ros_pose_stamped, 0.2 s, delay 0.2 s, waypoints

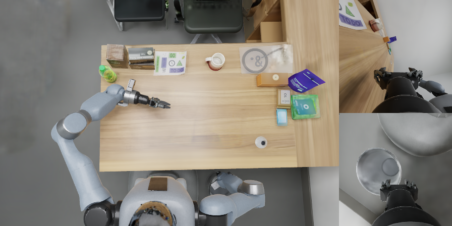R -13 -444 322, -11 -16 -98, 82 54 -18, 63. L 453 -50 908, -23 -97 -6, -29 1 96, 103. Camera 284 -42 2089, 11 0 -99, 0 -100 0
right_pose: {position: {x: -0.0128, y: -0.4438, z: 0.3218}, orientation: {x: -0.467, y: -0.879, z: 0.097, w: 0.011}}
right_gripper: {position: 0.0633}
left_pose: {position: {x: 0.4528, y: -0.0501, z: 0.9080}, orientation: {x: 0.703, y: -0.185, z: 0.018, w: 0.686}}
left_gripper: {position: 0.1032}

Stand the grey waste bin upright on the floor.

right_pose: {position: {x: -0.0140, y: -0.4300, z: 0.3741}, orientation: {x: -0.466, y: -0.880, z: 0.084, w: 0.015}}
right_gripper: {position: 0.0638}
left_pose: {position: {x: 0.4536, y: -0.0502, z: 0.9090}, orientation: {x: 0.703, y: -0.186, z: 0.018, w: 0.686}}
